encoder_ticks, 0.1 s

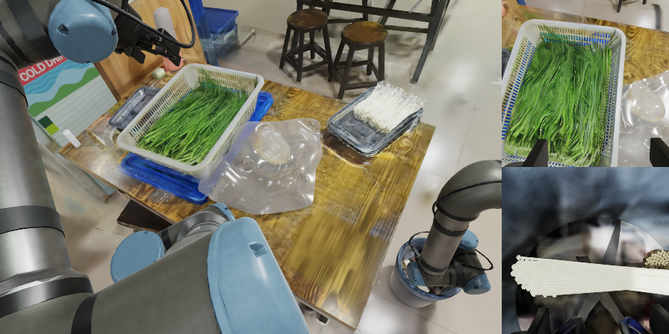R joints -74 -190 -93 9 98 -112, 426 -352 156, -10 14 -98, 80 60 0, 87. L joints -45 -53 -111 -85 72 41, 371 434 1126, 48 0 -88, 0 -100 0, 88. Camera -112 13 1472, 55 30 -78, 31 -94 -15
1202,-110,989,2150,3161,777,87,1536,1447,785,1080,2864,2517,88

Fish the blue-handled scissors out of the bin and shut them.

1204,-117,996,2150,3161,778,87,1536,1447,785,1080,2864,2517,88
